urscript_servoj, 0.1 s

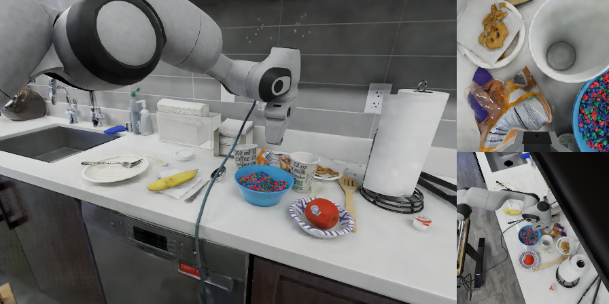R joints 3 51 -12 -62 15 121 110, 801 -45 145, 16 5 -99, -95 -26 -17, 0. Camera 137 -371 400, 72 58 -38, 64 -77 1
servoj([0.0609, 0.8919, -0.2111, -1.0801, 0.2563, 2.1075, 1.9189])
rq_move(255)

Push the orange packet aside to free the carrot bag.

servoj([0.0606, 0.9400, -0.2217, -0.9993, 0.2525, 2.0695, 1.9672])
